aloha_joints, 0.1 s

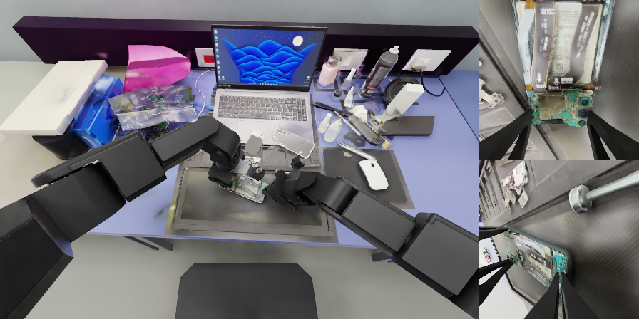R joints -16 26 52 -92 -100 -37 25, 454 -50 23, 26 60 -76, -30 -70 -65, 2. L joints 41 -14 -65 66 18 -64 -63, 500 64 26, 0 1 -100, -92 38 1, 59. Torso joints 26. Base. Camera 218 27 616, 50 0 -86, 0 -100 0
[0.709, -0.251, -1.130, 1.146, 0.313, -1.125, -1.094, 0.59, -0.271, 0.461, 0.915, -1.602, -1.739, -0.653, 0.433, 0.02, 0.026, 0.000, 0.000, 0.000]

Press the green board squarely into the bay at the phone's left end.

[0.706, -0.250, -1.130, 1.146, 0.312, -1.125, -1.095, 0.55, -0.270, 0.461, 0.916, -1.598, -1.737, -0.658, 0.431, 0.02, 0.026, 0.000, 0.000, 0.000]
